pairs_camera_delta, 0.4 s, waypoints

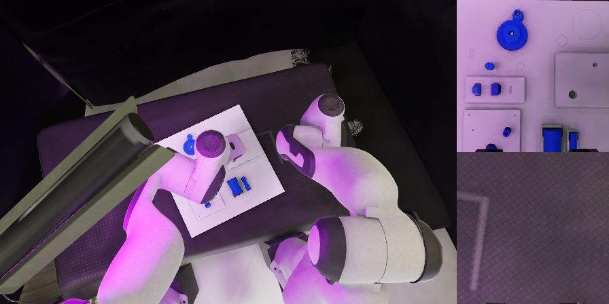R 267 -63 1148, -1 21 98, 90 -43 10, 30. L -43 36 1043, -1 19 98, 89 -44 10, 40. Camera 1257, 0 -21 -98

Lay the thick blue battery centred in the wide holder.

R: position x=+0 y=+0 z=+0 grip=+2 | L: position x=+0 y=+5 z=-5 rotation rx=-1.4 ry=+0.5 rz=+0.3 grip=-1
